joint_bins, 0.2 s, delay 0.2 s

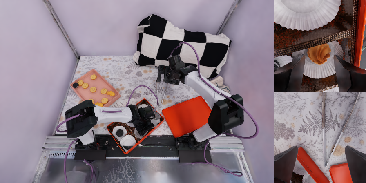R joints 21 91 73 -36 0 26, 364 -148 164, 56 21 -80, 0 -97 -25, 89. L joints -70 98 55 -30 10 -12, 80 1 27, -5 -32 -95, -86 -47 20, 51. Camera -122 12 857, 51 2 -86, 1 -100 -2

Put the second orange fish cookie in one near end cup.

128 128 128 128 128 128 255 129 116 149 93 120 103 145
